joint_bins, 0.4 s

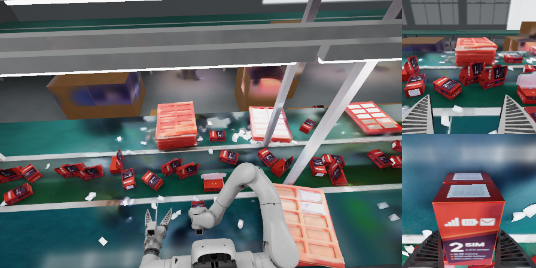R joints 56 -1 -131 -133 -14 -49 59, 377 40 96, 46 0 -89, 0 100 1, 95. L joints 127 -3 -9 -164 -6 18 -6, 343 256 231, 93 -1 -36, -1 -100 0, 119. Camera -107 34 1324, 68 -3 -73, -6 -100 -2

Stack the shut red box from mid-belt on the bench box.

128 129 128 128 129 128 127 116 128 128 128 128 128 128 128 253
